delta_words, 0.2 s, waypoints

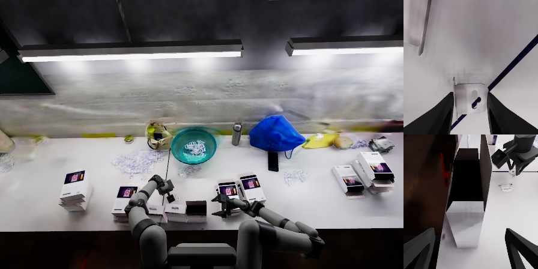R 36 1115 410, -90 43 0, 0 0 100, 73. L -279 1267 579, -8 99 12, -87 -1 -50, 34. Camera 1289, -2 76 65, 100 3 0

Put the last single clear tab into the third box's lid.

R left 2 up 3 tipnear 1 open 2 L right 4 down 4 tipaway 0 close 12
